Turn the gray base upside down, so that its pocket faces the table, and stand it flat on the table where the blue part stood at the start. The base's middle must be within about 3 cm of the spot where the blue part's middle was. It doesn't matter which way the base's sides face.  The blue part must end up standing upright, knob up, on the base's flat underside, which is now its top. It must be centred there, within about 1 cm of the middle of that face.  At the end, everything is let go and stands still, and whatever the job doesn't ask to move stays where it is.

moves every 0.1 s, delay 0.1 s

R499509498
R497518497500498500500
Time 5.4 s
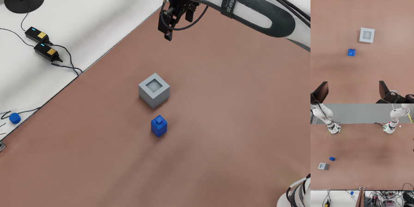C559 R519680419500600498565501576087e604638342

R495532494500493500500
R493543491500487500500
R495539491500486500500
R497540489501483501500
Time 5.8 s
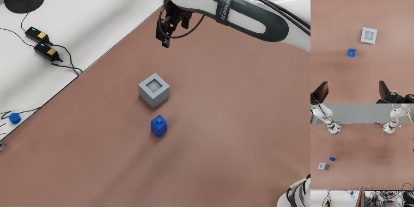C559 R516689418500600498560502580087e604638342

R498540488501480501500
R501531489501483501500
R502533487501481501500
R501535487502479501500
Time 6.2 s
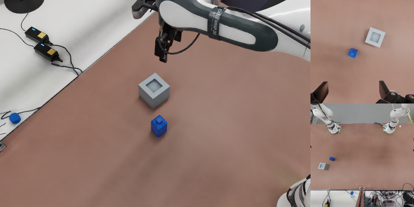C559 R514702417501600497545502589087e604638341

R502528488502482502500
R502532487502481501500
R502534487502480501500
R503527488502483501500
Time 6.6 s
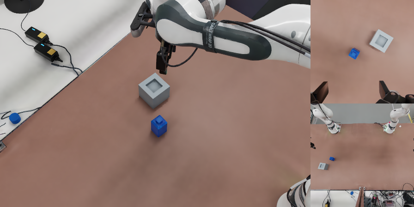C559 R512712415501600497528502596087e604638341

R502531488502481501500
R501534488502479501500
R502528490502482501500
R501532490502481500500
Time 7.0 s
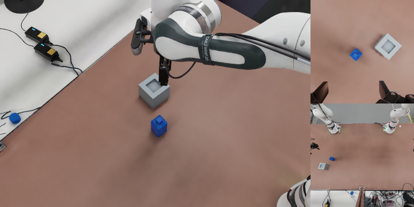C559 R511723412500600498510502599087e604638340

R500536491502479500500
R499530493502482500500
R498535494502481500500
R497539495502479500500
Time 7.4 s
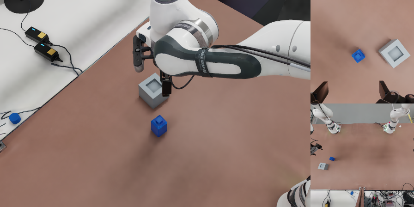C559 R510733409500600498493502600087e603638340

R497533497502482500500
R497537496502481500500
R496539496502479500500
R497532497502482500500
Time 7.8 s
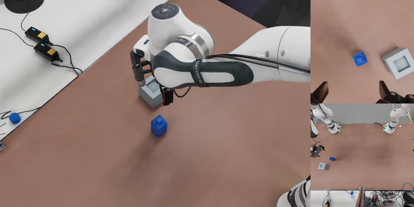C559 R508744407500600498475502597087e600639342

R497536496502480499500
R497539497502478500500
R497532498502481500500
R498536498502481500500
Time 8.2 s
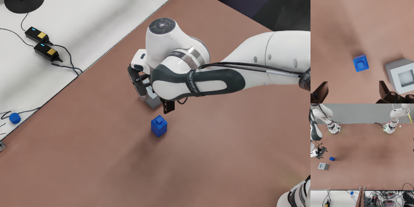C559 R507755405500600498457502590087e597640344

R498537498503481500500
R498534498503482500500
R499533498502486499500
R499528499502490499500
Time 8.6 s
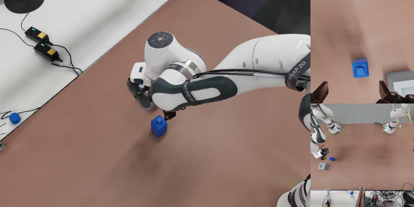C559 R506766404500600498443501582087e593642347

R500523500502493500500
R500519501502494500500
R501515500502495500500
R501509500501496500500
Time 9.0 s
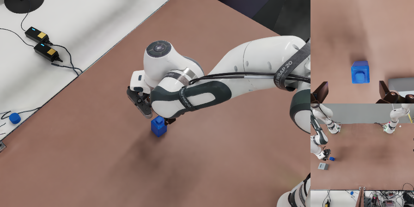C559 R505773404500600499439501579087e590644349

R501507500501497500500
R501507501501497500500
R501508501502497500500
R501510501502497500500
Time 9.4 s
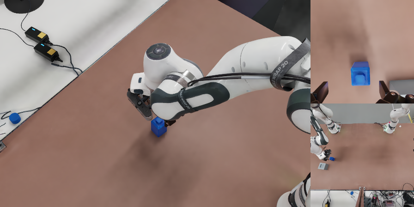C559 R505776404500600498438501579087e589645350

R501510501502497500500
R501507501
R501504501
hold
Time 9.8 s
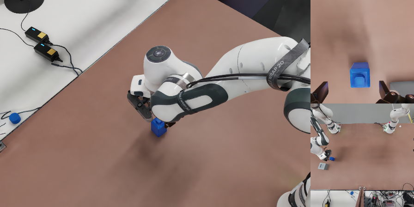C559 R505778404500600499438501578087e588646351

hold
hold
hold
hold
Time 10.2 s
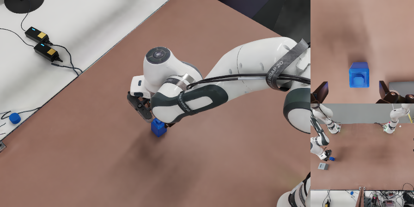C559 R505778404500600500437500577087e588646351

hold
R502499500
R501498500
R501498500
R501498500
R501498500
R501498500
R501498500
R501498500
R501498500
R501498500
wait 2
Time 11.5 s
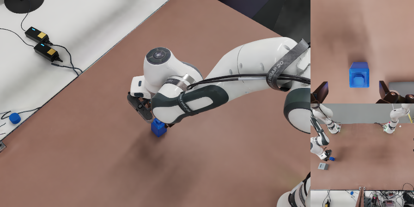C559 R505778404500600500436500577087e588646351

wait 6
R500506503
R500512505
R499524507500500500485
R497536509500500500485
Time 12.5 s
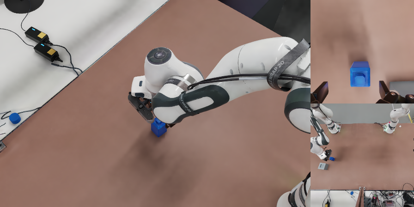C559 R506779404500600500436500577086e588646351

R495542508500500500486
R493545508
R492539507
R492531507
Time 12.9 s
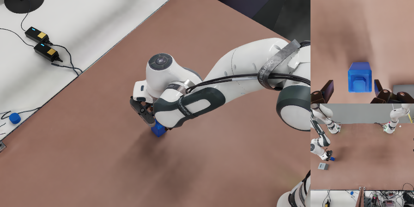C559 R507787405500600500436500577072e585648354

R492520508500500500460
R492512509500500500460
R492508509500500500460
R492508509500500500460
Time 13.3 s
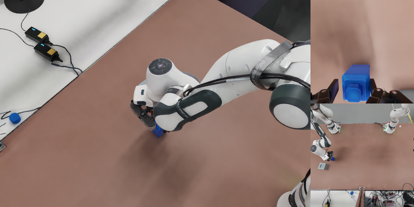C559 R507792404500600500436501577052e583650356

R492508508500500500460
R492509507500500500460
R494500506500500500460
R497491504
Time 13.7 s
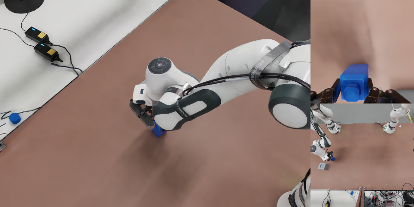C559 R506792405500600500436500577048e583651356

R509484493
R520477482
R526475476
R535476467
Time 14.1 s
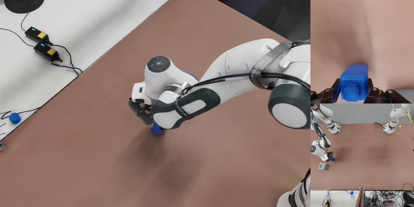C559 R506790406500600500436500577047e584650356

R542480459
R546485454
R537488462
R536491463
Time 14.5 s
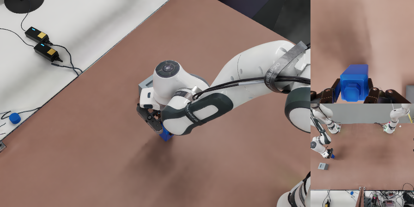C559 R514787398502600500435501576047e589645350

R535492463500503502490
R535493463500503502490
R530493467500504502490
R525498472500504502490
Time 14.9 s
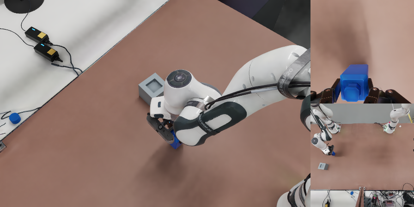C559 R523788390502600500433502574047e594642346

R519502478500505502490
R515505481500505502490
R512506483500505502490
R509505485500505502490
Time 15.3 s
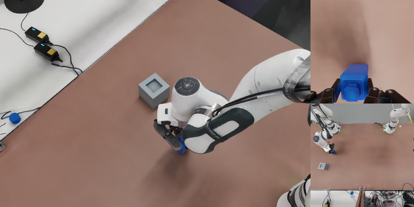C559 R527790386502600500433501574047e596640344

R507503487500505502490
R505503489500505502490
R503505490499504502490
R503507490499504501490
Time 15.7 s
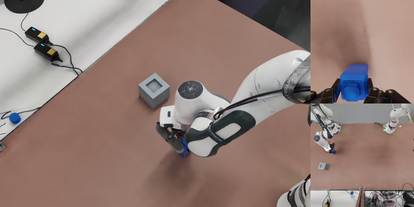C559 R529792385501600500433501574047e596640344

R503510490499504501490
R503510490499504501490
R503510490499504501490
R503510490499504501490
R503510490499504501490
R503510490499504501490
R503510490499504501490
R503510490499504501490
R503510490499504501490
R503510490499504501490
R502508492499504501524
R502506494499504501524
R501504495499504501524
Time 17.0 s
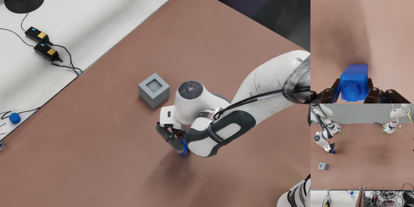C559 R529792385501600501433500574050e596640344

R501502497499504501519
R501490497499504501508
R501480496500504501500
R501458496500504500500
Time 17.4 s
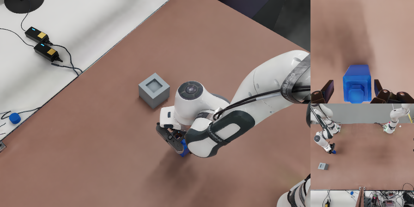C559 R529792385501600500433500574071e596640344

R502438495500504499500
R497435506504504496474
R492441515508504493474
R489456521510504490475
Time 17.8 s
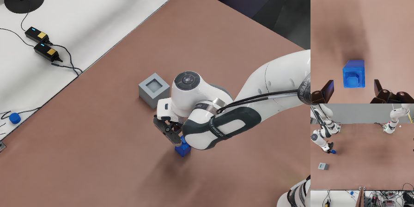C559 R527780388504600503433501575064e601638340

R486475528511503488490
R482489533511503487500
R478499537511503486500
R474505539511503486500
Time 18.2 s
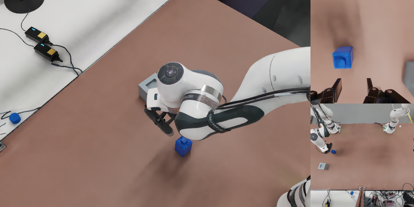C559 R524769397515598515433499574046e600638340

R471508540511503485500
R470507540511503485500
R471505541512503485500
R471503542512503486500
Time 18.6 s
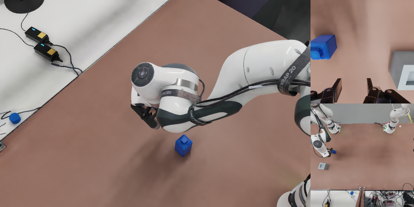C559 R518770410528592526433500574046e589644348

R472501542513502486500
R472501542513502486500
R472502542514502486500
R473503538513502487500
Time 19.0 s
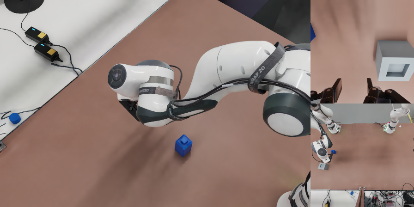C559 R511771423541584536433501574046e577654354

R478503527510502490500
R484508522508502493500
R489509518507502494500
R493509516507502495500
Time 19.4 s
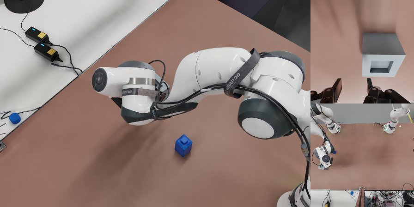C559 R506773433549576542433502574046e567664358

R494507512506502496500
R494506509506501496500
R494502504505501497500
R496502501504501498500
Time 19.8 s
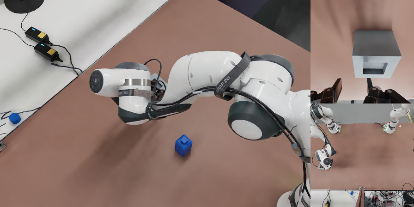C559 R506777438552573545433502574046e564670359

R497502499504501499500
R499503499504501499500
R500504499504501500500
R499505498503501500500
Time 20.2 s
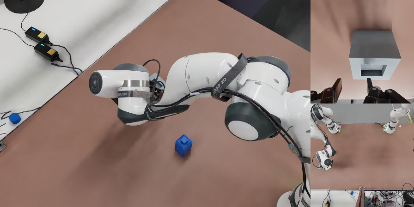C559 R506778439553572545433502574046e563671360

R498503498503501500500
R497501497503501501500
R496500497503501501500
R495499497503501501500
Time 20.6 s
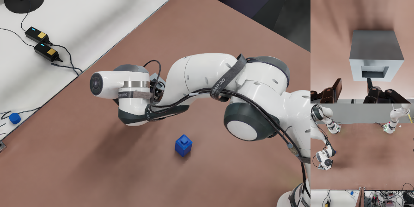C559 R507780439554571545433503575046e562672360

R495499497503501501500
R496499497
R497499498
hold
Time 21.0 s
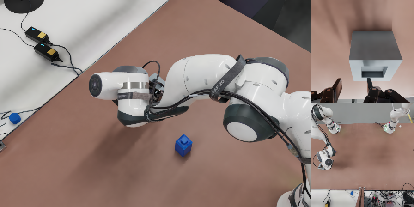C559 R506779438553571546434501575046e562672360

hold
hold
hold
hold
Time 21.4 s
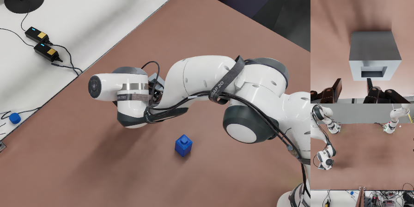C559 R506779438553570547434500575046e561672359

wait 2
R501508502
R503515505
R507523508
R510528510
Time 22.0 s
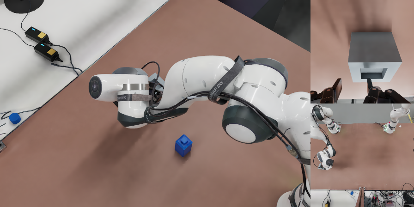C559 R506781439553570547434500575046e561673359

R509523508
R507516505
R504507502
hold
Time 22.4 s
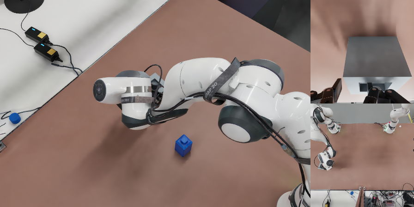C559 R508788441554570547434500575046e560676361

hold
hold
R501498499499500501460
R501498499499500501460
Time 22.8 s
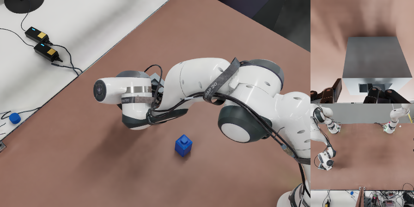C559 R508788441554570547434500575046e560676361

R501498499499500500460
R502499497499500500469
R502499497499500500479
R502499497499500500479
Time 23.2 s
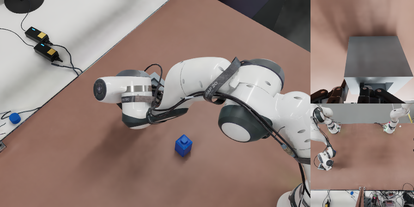C559 R508788442553570547434500575021e560676361

R502490497499500500479
R502482497
R502472497497499501490
R503464496496499502490
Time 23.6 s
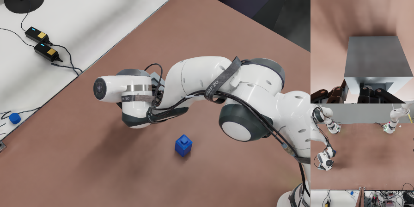C559 R507787442553571547434499575021e561675362

R506463491490498506490
R508465485485497509490
R508475477480496512490
R508483472478495514490
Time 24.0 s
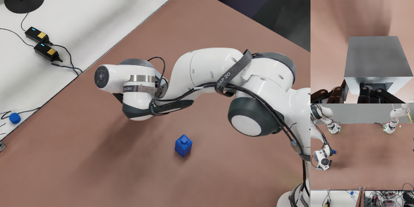C559 R506778441547577542433501574021e566669362

R507491468477494516490
R506497466477494516490
R505500465477494516490
R505501465477494516490
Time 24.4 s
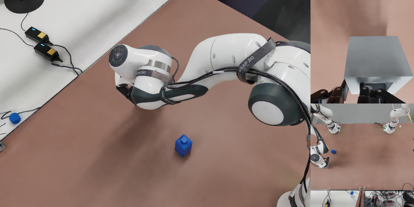C559 R507776434532591526428505569021e576659363

R503501466477494517490
R502501467477494517490
R501501468477494517490
R500501468478495517490
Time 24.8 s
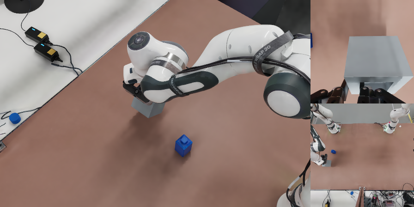C559 R507778425515599505423509564021e584655364

R498501468478495517490
R497501468478495518490
R496501468478495518490
R496501469479495518490
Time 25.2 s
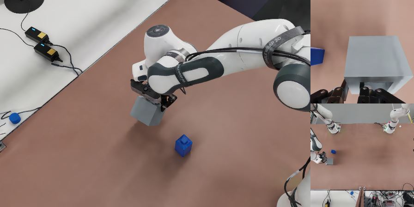C559 R507780416500599483419510558021e590653367

R494502469479495519490
R493504469479495519490
R491506468478495519490
R489508468477495519490
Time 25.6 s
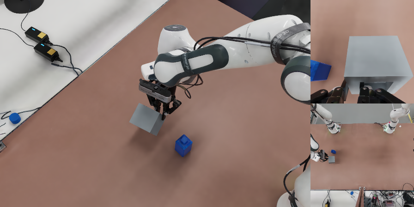C559 R507781407485592464414507551021e594653370

R487510470477495518490
R486511472478496517490
R485513477482497514490
R485514482485498512490
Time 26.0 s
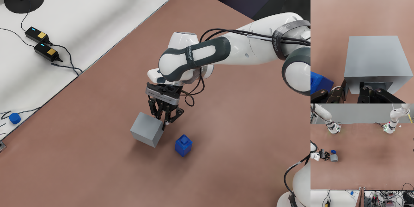C559 R506785398476581446411504546021e597657376

R484514488489499510490
R484513493491500508490
R485508497493501507490
R486506501495502506490
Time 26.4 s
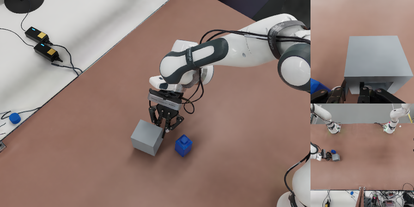C559 R506791393473575439410503543021e597662382

R486506502496502505490
R487505503496502505490
R487507503497502505490
R487508504497502505490
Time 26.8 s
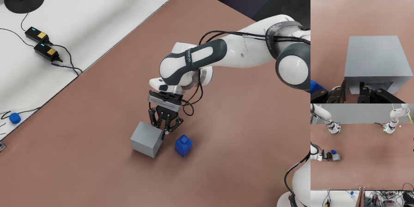C559 R506793392473574438410503543021e597664383

R488507504497502505490
R488507503497501505490
R489507504497501504490
R489505504497501504490
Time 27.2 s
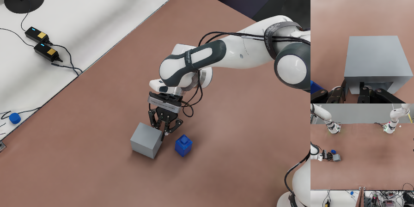C559 R505795392472573438410502543021e597665384

R489504504497502504490
R490503505498501504490
R490502504498501504490
R490502504498501504490
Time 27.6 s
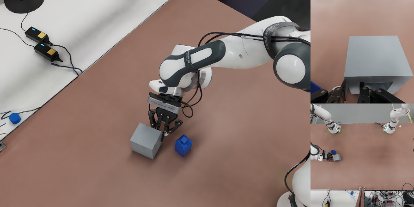C559 R505795392472573438410502543021e597666385

R490502504498501504490
R491502504498502503490
R494502503498501502490
R496501501
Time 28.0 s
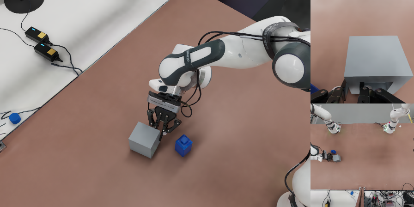C559 R503796393469571437410500544021e596667386

R498500499
R499499498
R501498497
R502498498
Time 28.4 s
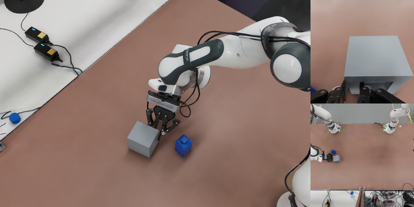C559 R502796394468571437410500544021e596668386

R503498499
R503498500
R503498500
R502498500
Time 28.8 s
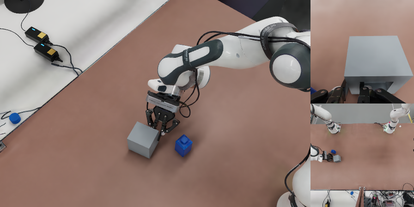C559 R502796393469570436410500544021e595668386

R502499500
R502499500
R502499500
R502499500
R502499500
R502499500
R502499500
R501499499
R501499499
R501499498
R501499498
R501500498
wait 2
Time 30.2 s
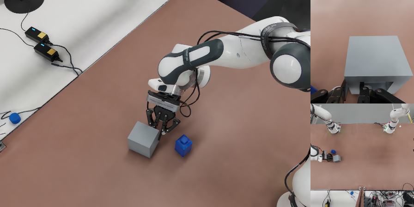C559 R502796394469571436410500544021e596668386

R500500499500500500523
R500499500500501500523
R499499500500501500523
R499499500500501500516
